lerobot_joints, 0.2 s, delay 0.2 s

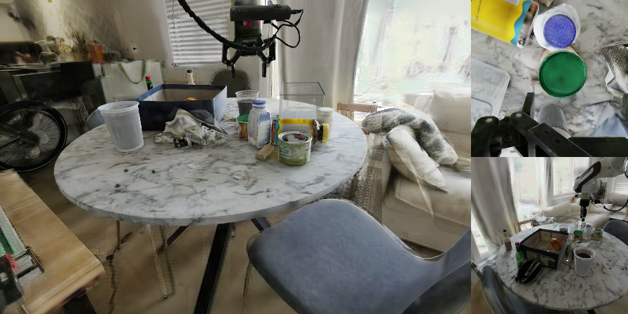R joints -3 38 -24 -81 18 116 -76, 674 -252 191, 2 2 -100, -71 71 0, 89. Camera 84 -662 289, 70 57 -44, 61 -79 -5
{"j1.pos": -3.4, "j2.pos": 37.6, "j3.pos": -23.5, "j4.pos": -81.4, "j5.pos": 18.2, "j6.pos": 116.4, "j7.pos": -76.1, "grip.pos": 100}

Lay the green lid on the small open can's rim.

{"j1.pos": -3.4, "j2.pos": 39.2, "j3.pos": -24.0, "j4.pos": -78.9, "j5.pos": 17.4, "j6.pos": 114.8, "j7.pos": -74.8, "grip.pos": 100}
